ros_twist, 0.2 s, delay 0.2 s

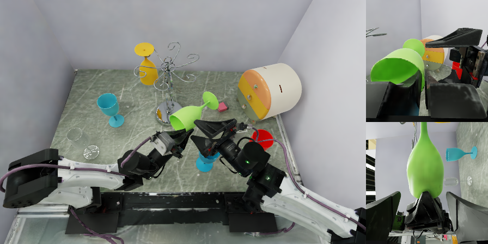R 183 -76 293, 80 61 -1, -6 6 -100, 86. L 182 -48 296, 64 -68 36, -73 -68 0, 5. Camera -124 -4 854, 52 -4 -86, -1 -100 4

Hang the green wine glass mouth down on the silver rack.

right_twist: {linear: {x: 0.002, y: -0.001, z: 0.005}, angular: {x: 0.02, y: 0.00, z: -0.01}}
right_gripper: {position: 0.087}
left_twist: {linear: {x: 0.000, y: 0.000, z: 0.000}, angular: {x: 0.00, y: 0.00, z: 0.00}}
left_gripper: {position: 0.000}
